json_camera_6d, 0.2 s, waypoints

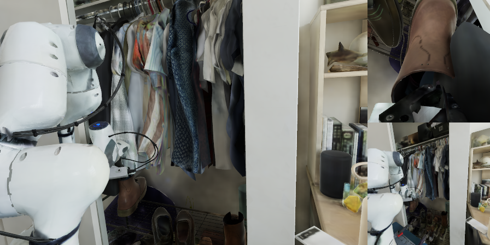R -302 279 1014, 2 78 62, -99 11 -10, 7. Camera 481, -7 -98 -17
{"arm": {"position": [-0.302, 0.279, 1.014], "rotation": [0.141, 0.615, -0.776, -0.990, 0.105, -0.096], "gripper": 0.007}}

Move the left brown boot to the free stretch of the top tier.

{"arm": {"position": [-0.314, 0.286, 1.066], "rotation": [0.117, 0.630, -0.768, -0.992, 0.110, -0.060], "gripper": 0.000}}
